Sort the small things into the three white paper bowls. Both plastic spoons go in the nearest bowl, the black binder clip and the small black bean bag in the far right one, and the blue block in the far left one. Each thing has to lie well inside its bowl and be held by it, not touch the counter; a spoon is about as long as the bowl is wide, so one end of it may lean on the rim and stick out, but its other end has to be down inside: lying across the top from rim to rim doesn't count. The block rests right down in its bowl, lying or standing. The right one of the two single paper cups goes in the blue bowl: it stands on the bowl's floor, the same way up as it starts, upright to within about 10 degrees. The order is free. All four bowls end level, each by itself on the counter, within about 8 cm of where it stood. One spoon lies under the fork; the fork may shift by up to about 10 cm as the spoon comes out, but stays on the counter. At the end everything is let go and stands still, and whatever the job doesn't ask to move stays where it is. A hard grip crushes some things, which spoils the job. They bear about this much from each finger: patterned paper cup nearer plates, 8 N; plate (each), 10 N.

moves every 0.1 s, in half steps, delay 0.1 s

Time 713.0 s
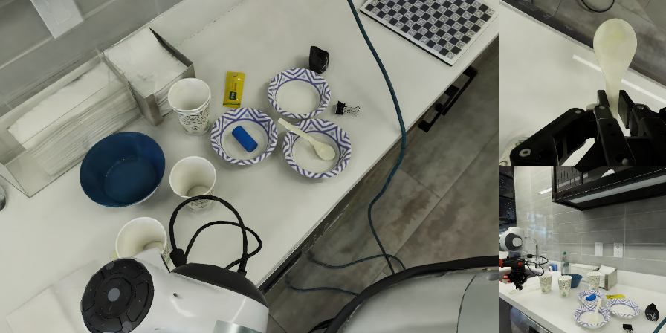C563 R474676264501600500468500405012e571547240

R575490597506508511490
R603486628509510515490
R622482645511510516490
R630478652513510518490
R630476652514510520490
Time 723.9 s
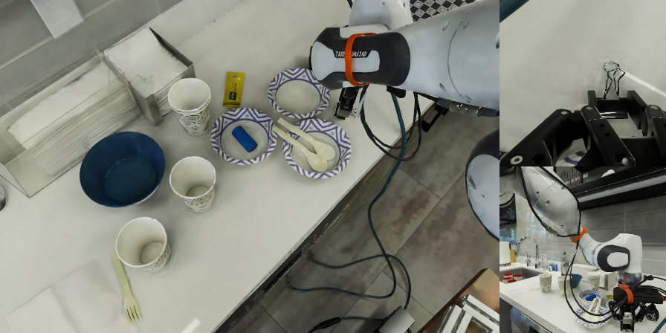C563 R558689385500600500470500404032e574565284

R497506509500498500469
R499506504500498500469
R500506502
R502506500
R502506498
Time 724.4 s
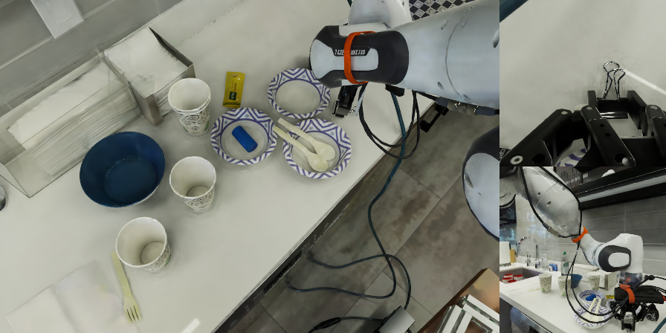C563 R558689387500600500470500405032e574565285

R502506498
R499490496
R497472496
R491442495
R485410496
R487404494
R490408490
R497432484
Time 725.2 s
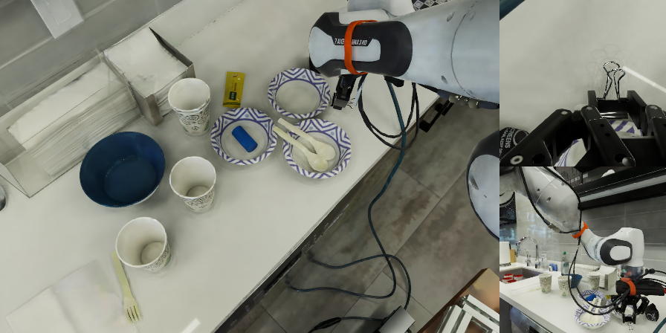C563 R555682389498600501471500404032e574564284

R503454481
R506468479497502494490
R507474481497502494490
R505474483
R506480487
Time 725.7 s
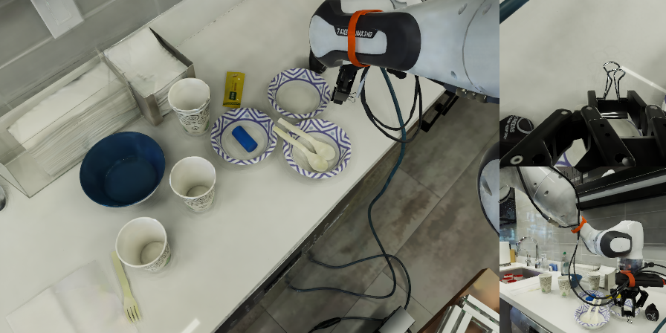C563 R555677388499600500471500404032e575562282

R507488491
R507498493
R505504495
R503506495
R500504498
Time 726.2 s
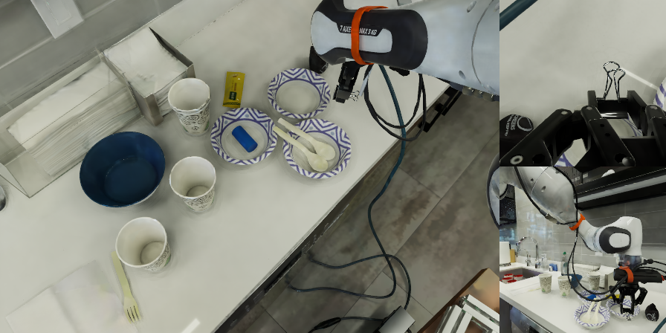C563 R555675387500600499471499404032e575561280

hold
hold
R499500504
R501500504
R501500504
R501500504
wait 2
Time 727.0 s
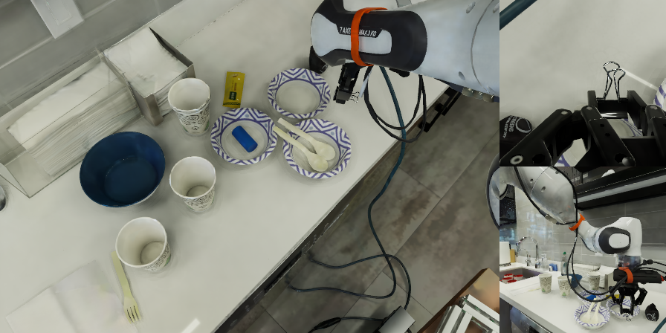C563 R555675386500600499471499404032e575561280

hold
hold
R485500509508500499490
R473498519514502498490
R443494534526504498490
R417490549536506496490
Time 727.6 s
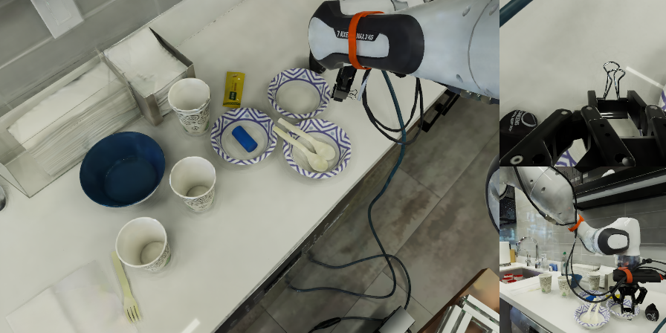C563 R553675389500600505470504405032e574561279

R395494561546508496490
R384502569552508495490
R412532556542508497490
R442562542530506497490
R479574530516504497490
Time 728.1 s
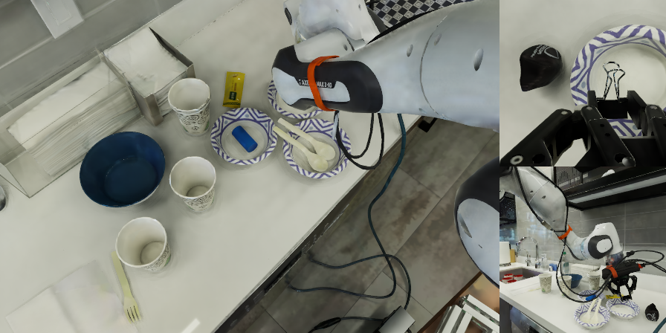C563 R534674398502594533467532411032e567562278

R500572524508504497490
R508556521
R505540517
R504526511
R503516508
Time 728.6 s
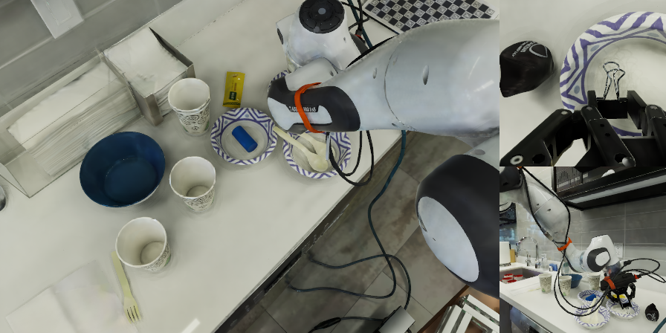C563 R533684400503593537466536413032e563567281

R503512508500500498514
R503512508500500498511
R503512506500500498511
R503510506500500498505
R503512506
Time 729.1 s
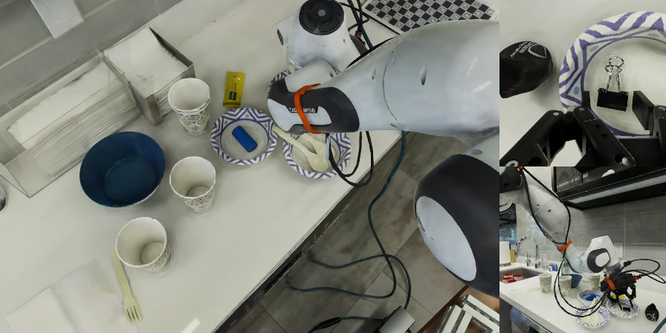C563 R533684400503593537466536413043e563567281

R503510508
R503510508
R501506508
R499502508
R499498508
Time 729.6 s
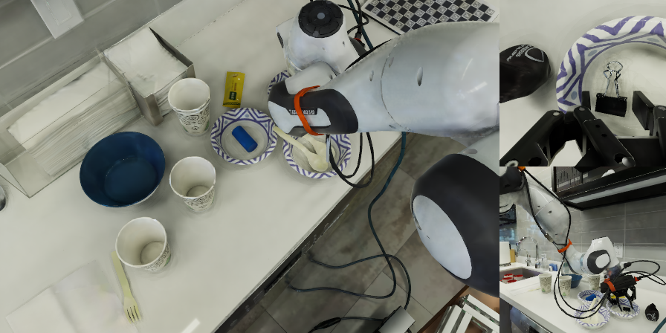C563 R533686399503593537466536413043e562567282

R497496509
R497498507
hold
hold
hold
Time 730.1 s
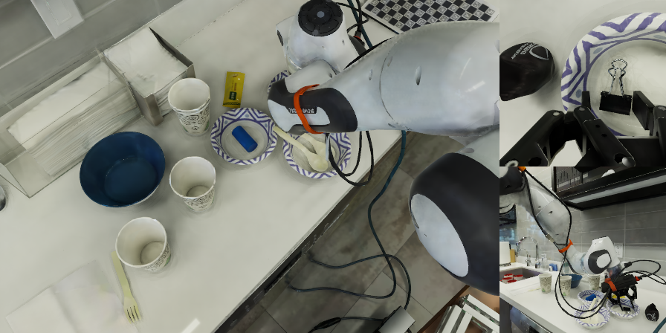C563 R533685401503593538466537413043e562568282

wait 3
R503482491
R504466487
R507442491497510505500
R511424492495520507500
R518426501491542518500
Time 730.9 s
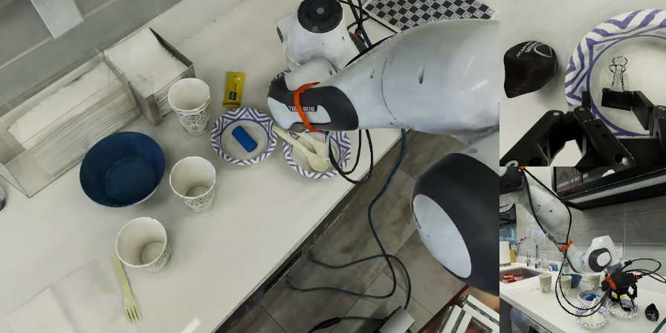C563 R533682401504593538464536414043e563567282

R523438506488560524500
R529452517485572531540
R533464527483578533540
R537468538481580532540
R539472550481582530530
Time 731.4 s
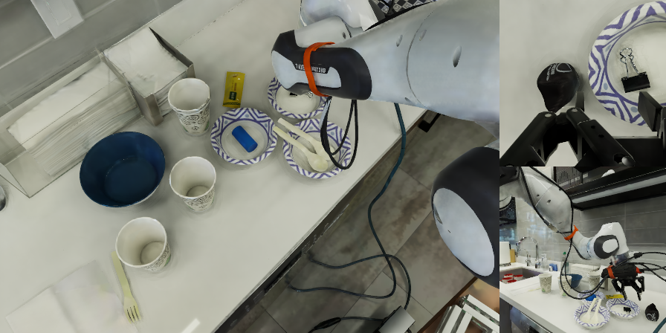C563 R538672405502595530429523434058e566565281

R536478555482582527522
R530484556482584525513
R521490549484578523500
R514492546483572521500
R506496537486556515500
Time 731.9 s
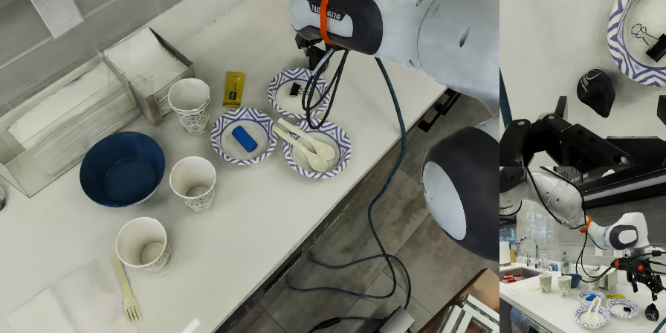C563 R547667413500598519402504478084e567570287

R503496530490542512500
R497498521493526507500
R492500514495516507500
R491500508495508505500
R490500504497504505500
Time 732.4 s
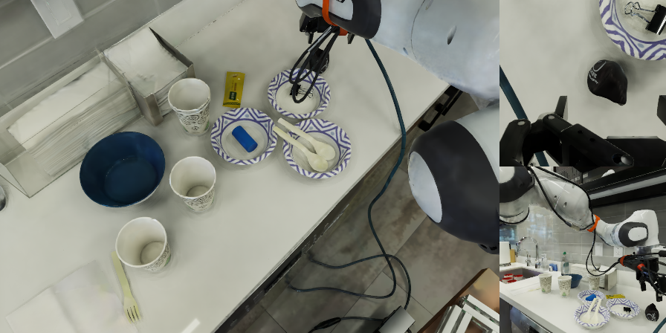C563 R549666417499599515400499501084e567575292

R492500501
R492500499
R494500499
hold
hold
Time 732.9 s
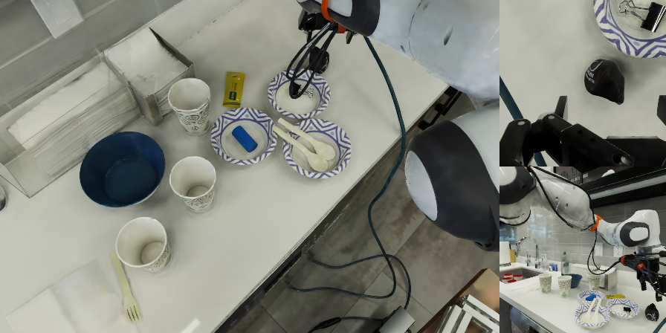C563 R548666418497599514400497503084e567576293

hold
hold
hold
hold
hold
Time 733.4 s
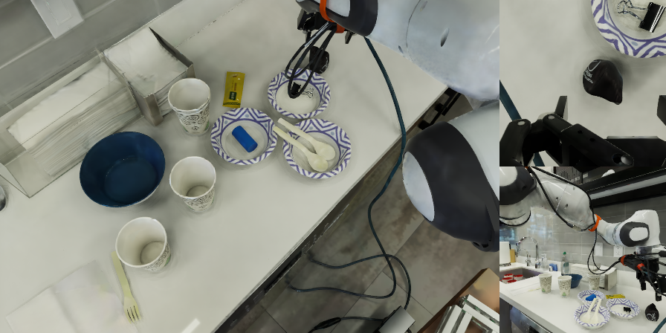C563 R548666418497599513400497503084e567576293

hold
hold
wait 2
R497512505
R492524512
R487550520
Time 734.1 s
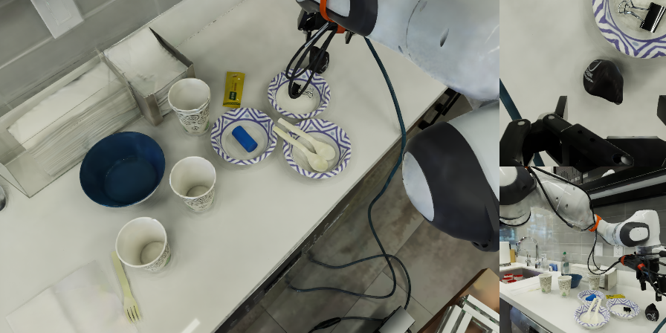C563 R548667418497599513400497502084e566577293

R483570531
R484584535
R486590537
R490578534
R493562532
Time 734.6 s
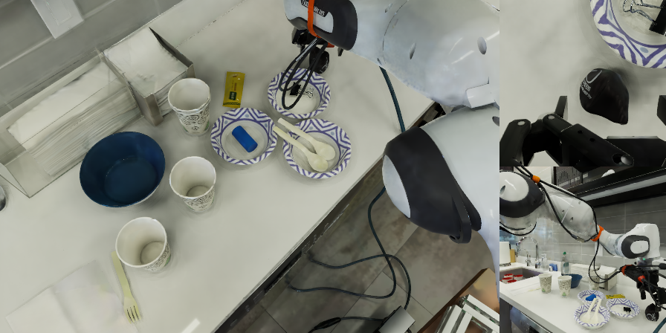C563 R546680420498599511400498502084e564584297

R495540527505500503500
R494524523505500505500
R494510521505500505460
R493504517505500505460
R493500517505500505460
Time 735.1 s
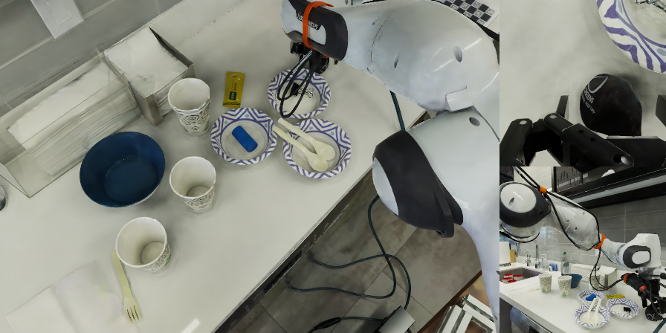C563 R546687421499599511400499502077e564589300

R493500515505500505460
R493500515505500503460
R494500513503502504460
R496502511503500504460
R497502509502500502460
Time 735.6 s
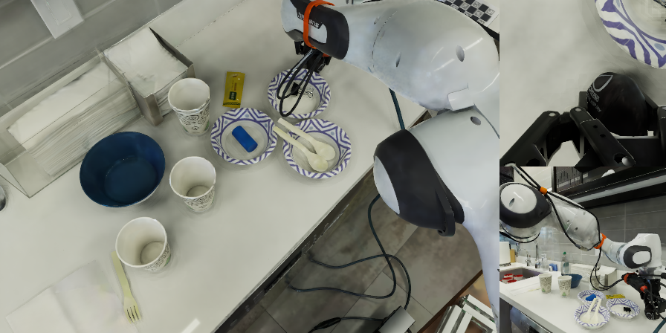C563 R545687422497599512400497502048e564589301

R499502506502500500460
hold
hold
hold
hold
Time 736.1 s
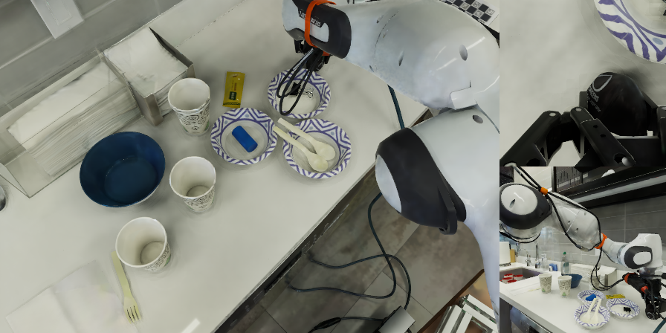C563 R545687423496599513400496502048e565590301

R503486491
R503470483
R501440471
R499410460
R498406456
R501414449496504501490
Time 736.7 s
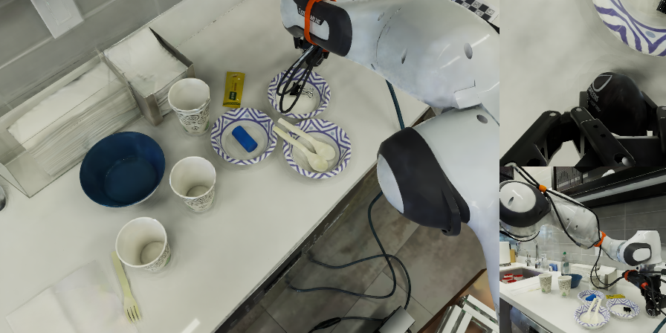C563 R544682424497599516400497500047e565588300

R508442450492506499490
R512468453492506499490
R515484457491506497490
R514490461493506497490
R514488463493506497490
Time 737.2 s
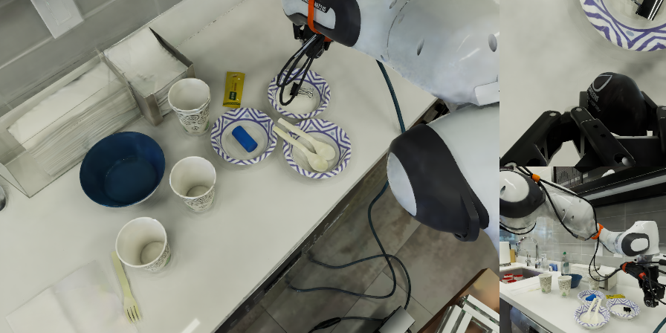C563 R543675423496599516400496500047e565583297

R512484465494506499490
R511484468494504499490
R508490474
R507498483
R505504491
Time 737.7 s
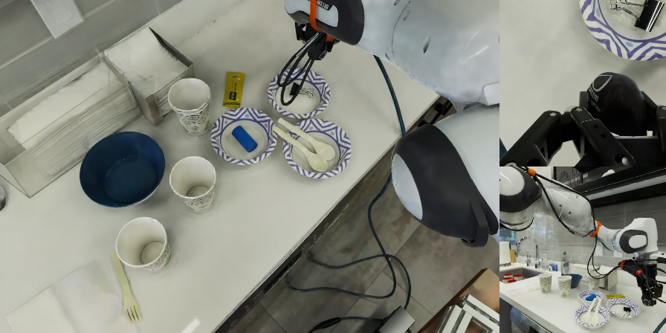C563 R544672419497599514400496502047e565580295

R502506498
R498506502
R497502507
R497500509
R499500508
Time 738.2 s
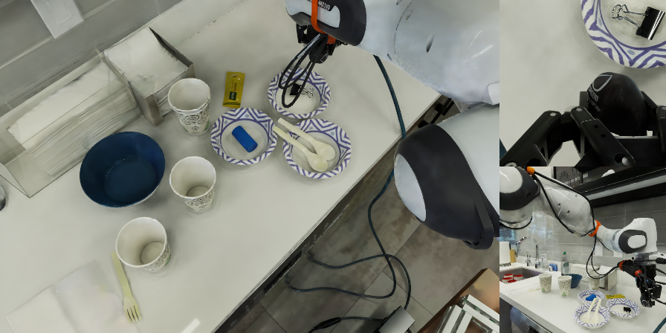C563 R544673417497599512400497502047e566579294

R499500508
R499500508
R499500508
R499500508
R499500508
R499500508
R499502506
R499502506
R501504506
R501504504
R501504504
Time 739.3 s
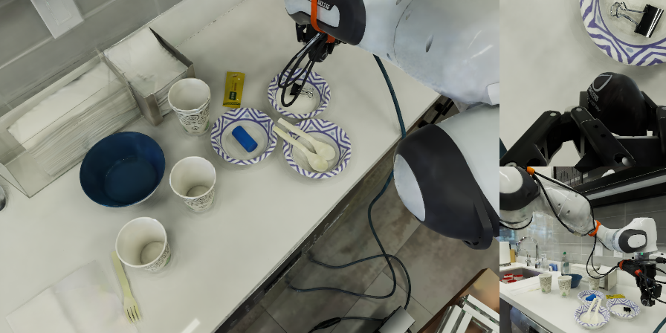C563 R544672418497599513400497502047e565579294

hold
hold
hold
hold
hold
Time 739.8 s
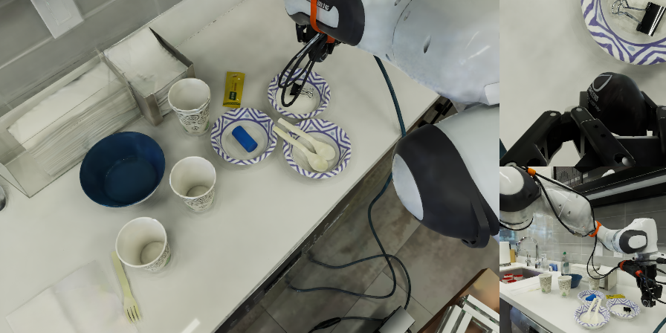C563 R544673418497599513400497502047e565579294

hold
R493492485
R487482472
R470478432
R455474394
R439486348
R434498316
R451526330
R469552353
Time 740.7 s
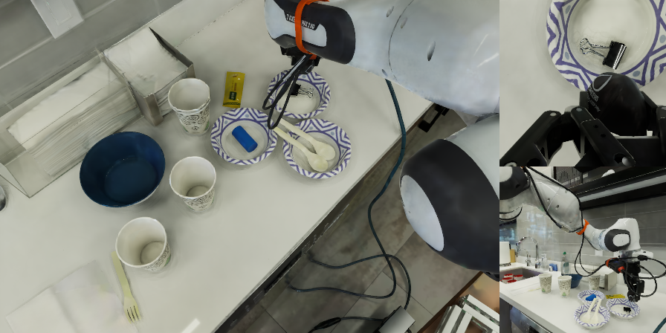C563 R533672404498599514400498502047e563571286

R497562397
R511562433
R515544455
R509530468
R501516471
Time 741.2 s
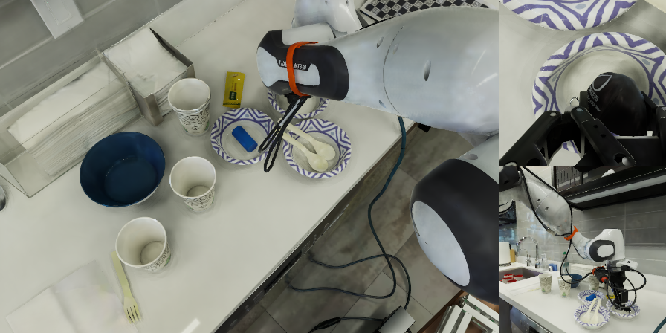C563 R531682392499599514400498502047e562566280

R499508470
R499504472499500504520
R499504472499500504520
R499504472499500504520
R497502472499500504513
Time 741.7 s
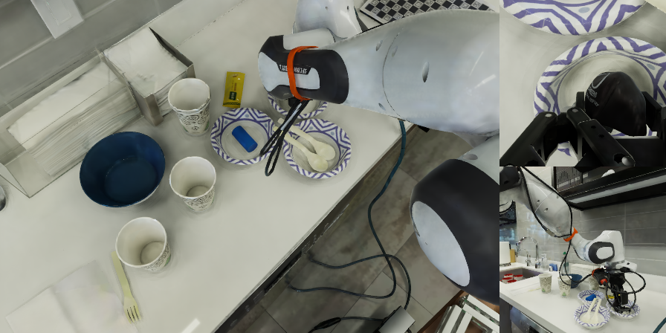C563 R532683391499599514400498502057e562566280

R497500472499500504505
R495500472
R496498474
R497494480
R498492488
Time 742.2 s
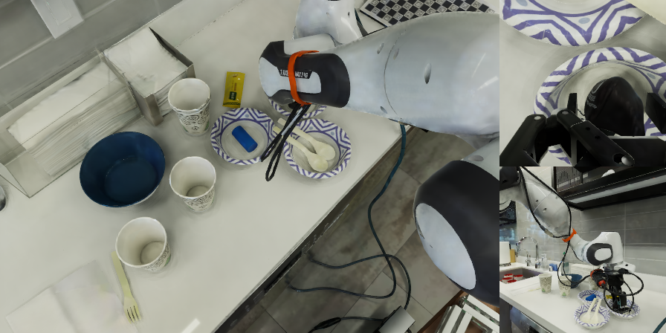C563 R531684389498599514400498502067e562566279

R499494494
hold
hold
R501504504
R501504504
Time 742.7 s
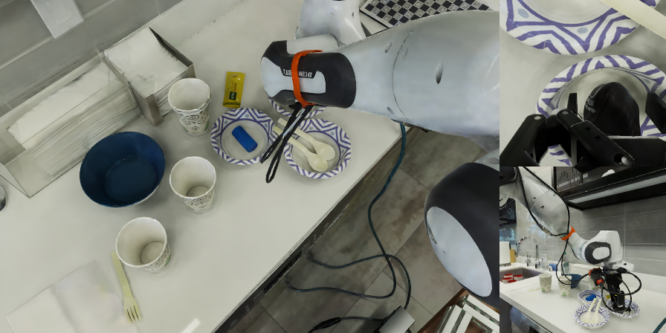C563 R531683387497599513400496503067e563564278

R501504504
R501504504
R501504504
R501504504
R501504504
R501504504
R501504504
R501502504
R501502504
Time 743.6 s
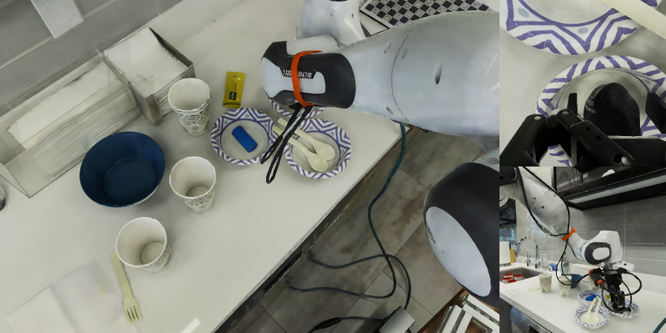C563 R531683387497599513400496502067e563564278

R501500504
R501498504
R499498504
R499498504
R502480500
R503462495
R498426486498502502500
R494394475495506505500
R472400446482522523500
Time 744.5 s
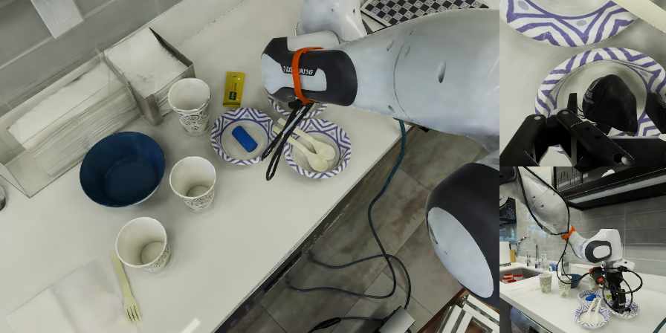C563 R531680389496599515400495502067e564563277

R458420420468540538500
R439456395458552550518
R429484380450556553518
R425500373446558550516
R425504371439558549506
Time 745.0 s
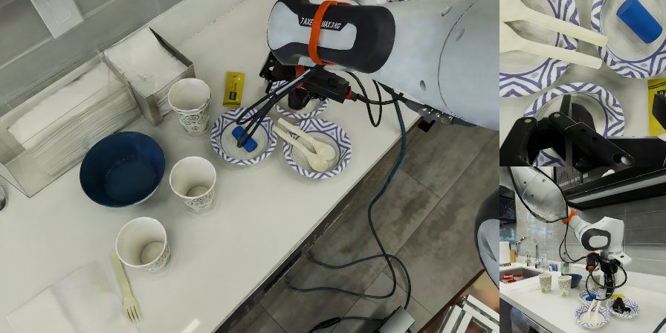C563 R520669377471596500408472529081e569558273

R425500371435556546500
R427496372432554544500
R430492374428550541500
R430490374424548539500
R430490378421542536500
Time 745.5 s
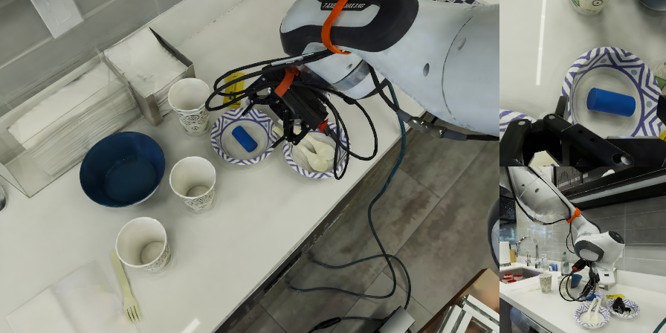C563 R504672357440578480435468568084e570558273

R431494382419538534500
R440496399428532529500
R450500411435526523500
R466500435450516515500
R480496453463510508500
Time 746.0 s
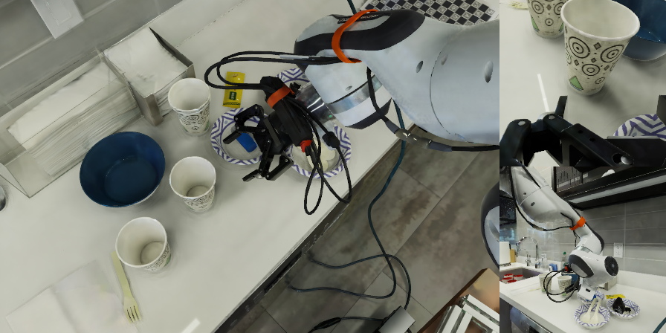C563 R492673340420551467456489589084e570559276

R491492469474506502500
R496488478482504501500
R499486482486502500500
R501488484488502500500
R501488484488502500500
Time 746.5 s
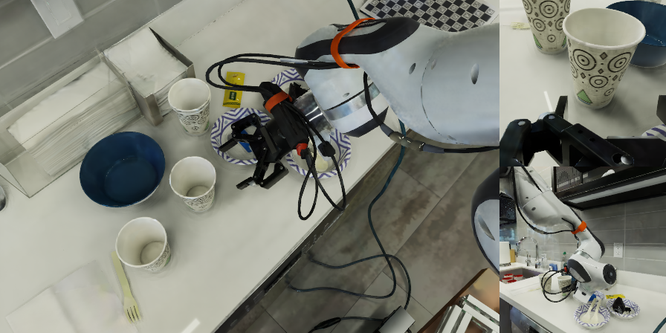C563 R490673337418546465459496591084e570561277

R501490484488502500500
R502490486492500499500
R504494487
R505494491
R505496493
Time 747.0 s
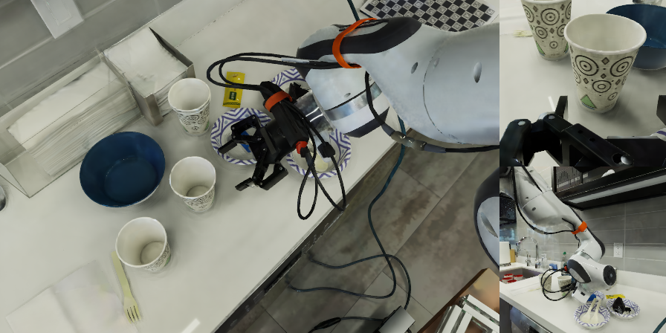C563 R490672336418543464460500592084e570561277

R505496495
R503496495
R504498497
hold
hold
